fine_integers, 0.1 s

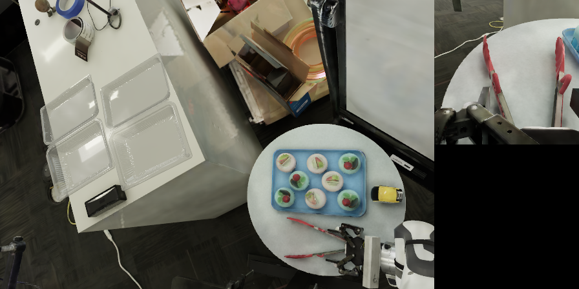R 335 -143 -362, 3 92 -38, 100 -2 1, 88. Camera 465 -190 717, 16 39 -91, 9 -92 -38
33469,-14312,-36199,-15078,-14844,-10225,8753

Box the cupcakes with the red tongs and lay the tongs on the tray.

33569,-14000,-37219,-15005,-14828,-10093,8714
